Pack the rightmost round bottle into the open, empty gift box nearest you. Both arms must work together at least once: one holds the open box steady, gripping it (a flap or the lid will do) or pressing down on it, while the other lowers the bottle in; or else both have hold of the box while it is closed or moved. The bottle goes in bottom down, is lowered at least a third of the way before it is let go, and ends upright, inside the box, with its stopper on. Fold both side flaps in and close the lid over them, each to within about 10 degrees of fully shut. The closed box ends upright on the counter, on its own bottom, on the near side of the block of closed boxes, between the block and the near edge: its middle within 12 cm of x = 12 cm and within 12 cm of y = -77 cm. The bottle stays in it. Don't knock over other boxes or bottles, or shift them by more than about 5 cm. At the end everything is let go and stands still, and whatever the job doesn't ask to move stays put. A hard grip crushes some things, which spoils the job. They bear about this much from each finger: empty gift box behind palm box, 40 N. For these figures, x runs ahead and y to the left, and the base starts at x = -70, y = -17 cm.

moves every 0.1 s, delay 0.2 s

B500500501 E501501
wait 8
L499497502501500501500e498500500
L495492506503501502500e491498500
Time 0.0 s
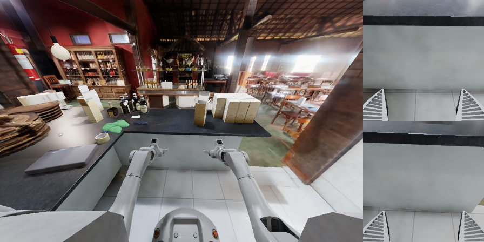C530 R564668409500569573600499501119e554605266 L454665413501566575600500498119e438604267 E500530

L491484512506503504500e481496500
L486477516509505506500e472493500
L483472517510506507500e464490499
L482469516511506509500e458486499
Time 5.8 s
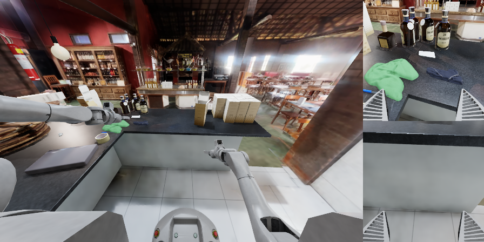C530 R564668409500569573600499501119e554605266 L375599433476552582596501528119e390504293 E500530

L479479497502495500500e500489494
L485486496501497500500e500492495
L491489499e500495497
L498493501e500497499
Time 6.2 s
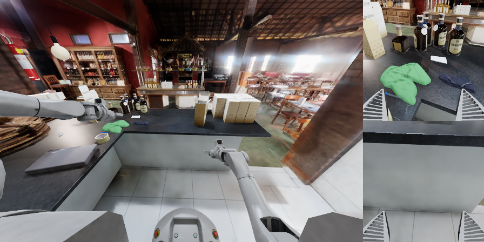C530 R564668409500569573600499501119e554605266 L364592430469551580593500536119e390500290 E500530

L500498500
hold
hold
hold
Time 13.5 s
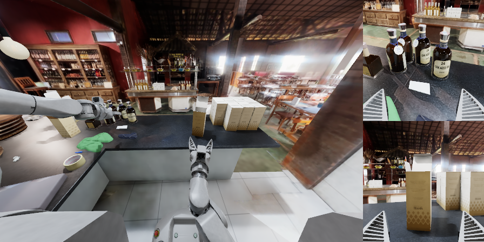C529 R530605380519501598598500481119e547596217 L364586431470550581594500535119e389495290 E500530

B522503497
B522503496
B522503496
B522503496
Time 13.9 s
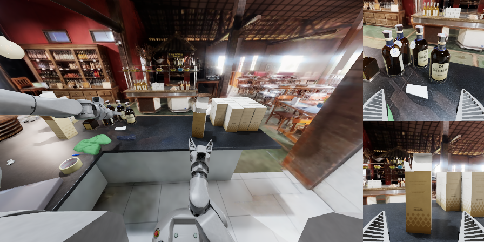C530 R528605382519501598598500481119e546596219 L362586433470550581594500535119e387495292 E500530

B522503496
B522503496
B521503496
B521503496
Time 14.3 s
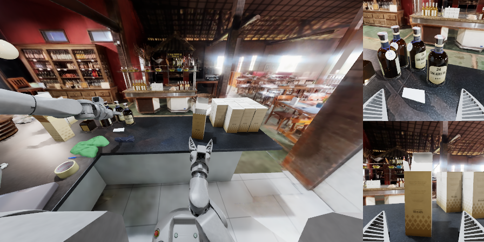C530 R531605379518501598598500482119e550596217 L365586429469550581593500536119e391495287 E500530

B521503496
B522503496
B522503496
B522503496
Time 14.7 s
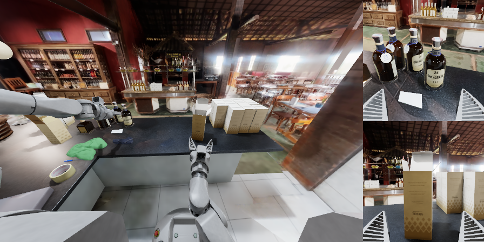C530 R532608380518501598598500482119e550599218 L366589430469550581594500535119e391497289 E500530

B522503496
B522503497
B522503496
B522503496
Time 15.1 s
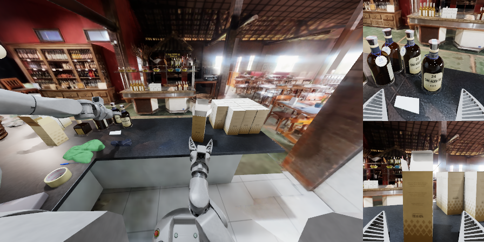C530 R530608381518501598598500482119e549599218 L364589431469550581594500535119e390497290 E500530

B522503496
B522503496
B522502496
B521502496
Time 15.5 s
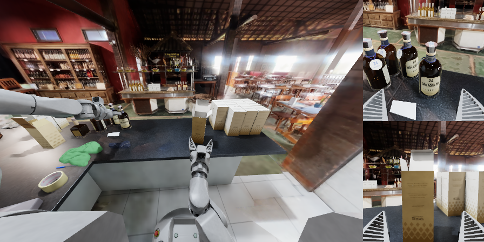C530 R530608377519501598598500481119e547599215 L364589429470550581594500535119e388497287 E500530

B521502496
B521502496
B522502497
B522502497
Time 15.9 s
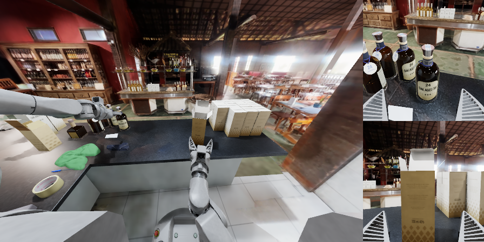C530 R530609378518501598598500482119e548600216 L363590428469550581593500536119e389499287 E500530

B522502496
B522501496
B522501496
B522501496
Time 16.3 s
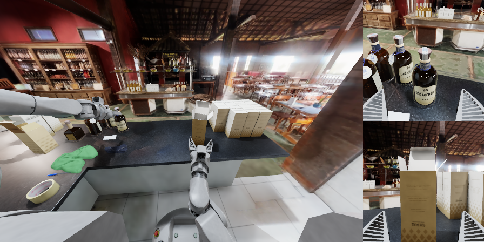C530 R528607379519501598598500481119e545598217 L362588431470550581594500534119e387497290 E500530

B522501496
B522501496
B517501497
B512500498
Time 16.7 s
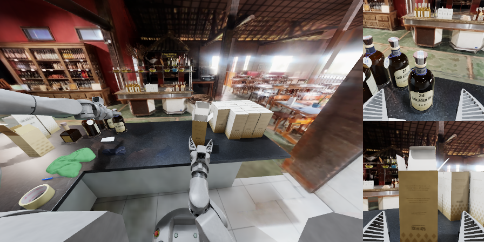C530 R531608378519501598598500481119e548599215 L364589429470550581594500535119e390498288 E500530

B507500499
hold
hold
hold
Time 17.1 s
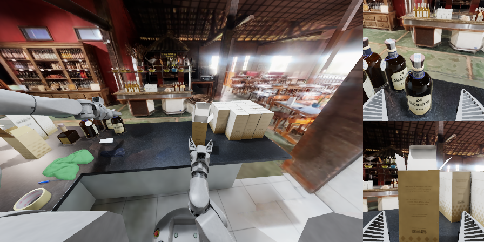C530 R528612381518501598598500482119e546603219 L361593432469550581594500535119e387502291 E500530

hold
R500500508 L496502507
R499500516 L492504514500499500500
R500500529500501499500 L484510525
R500499539 L480515532e518518535
R502498539 L477519534499499501484e522524539
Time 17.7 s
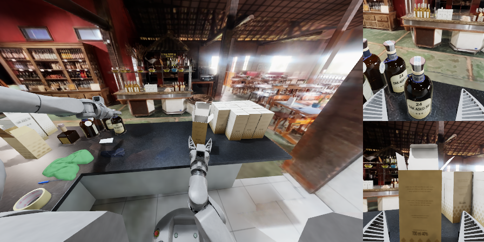C530 R527612386519502598598499481119e544604224 L359593438469550581593499536119e391504297 E500530

R504497536 L476527530497498501484
R505498529 L482526527497499501462
R504498525 L488524525498500501470
R503499517 L491522520499500501487
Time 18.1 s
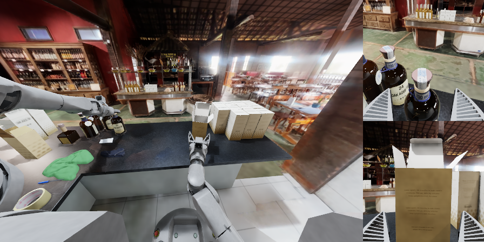C530 R528612398519501598598499481119e542606234 L351596451468550581593499537093e399510309 E500530

R503499512 L493520517
R502500506 L496515511
R502500503 L498512506
R501501502 L499507502
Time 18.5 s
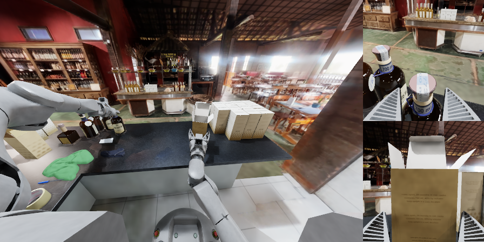C530 R529612404519501598598499481119e541607239 L347602459468550580593500537071e409522320 E500530

R501501502 L500504500
R501500502 L500502500
R501500502
hold
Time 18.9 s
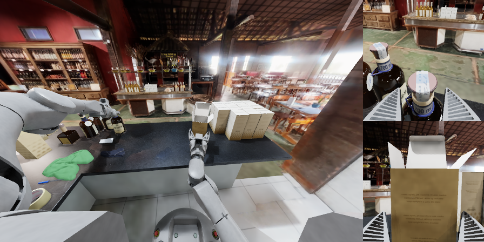C530 R529612404519501598598499481119e541607240 L347604460467550580593501537071e412526322 E500530

hold
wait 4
L501501499
L502502497
R500500500500501500495 L499500498500499500460
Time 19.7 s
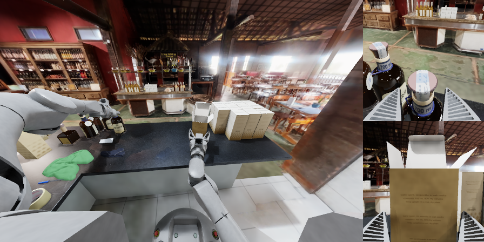C530 R529612405519501598598499481119e541607240 L348605460468551580593500537071e412526322 E500530

R500500500500501500495 L496497499500499501460
R500499499500500500492 L497497500500500501460
R500498499500500500492 L499499500500500501467
R500500499500500500492 L499499500500500501467
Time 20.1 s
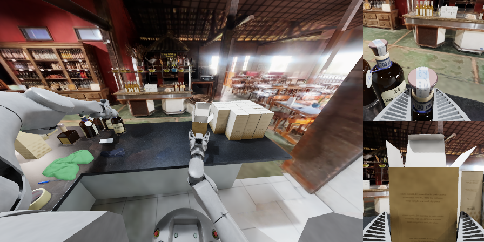C530 R530612405520502598598500480113e541607240 L348605460468551580593500538034e411525322 E500530

R500501499500500500495 L499499500500500501467
R500501499500500500495
R500500499500500500506
hold
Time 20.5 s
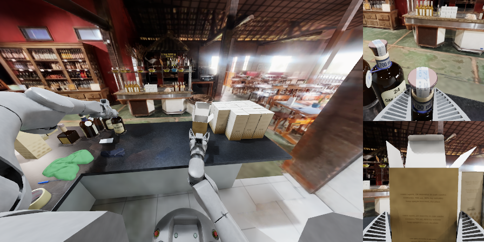C530 R530612405520502598598499480113e541607240 L348605460468551580593501537034e411525322 E500530

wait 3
L500493499
R500498500 L501487499
R501498498 L508473499501501499490
R502498495500498500500 L515460500
R506499488499496500500 L527449499503504499490
